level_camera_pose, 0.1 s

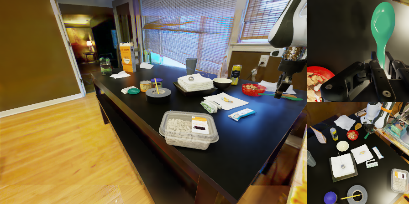R 590 266 548, 0 100 0, -62 0 -78, 16. Camera 330, -2 45 89, 100 5 0
R647567387500600500438500422016

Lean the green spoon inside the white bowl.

R648566387499600501437500422000
